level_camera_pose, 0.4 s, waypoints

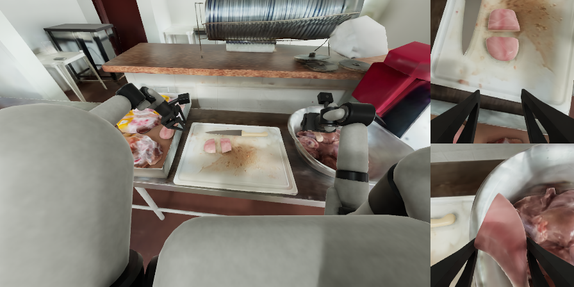R 400 412 504, 10 71 70, 99 1 -15, 58. L -139 414 508, 57 82 7, 13 -1 -99, 50. Base. Camera 575, 0 72 69, 100 1 0
R600603376510571570599501485058 L465603377557582507513499401050 B500500500

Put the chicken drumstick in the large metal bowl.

R621607372518573566596501473017
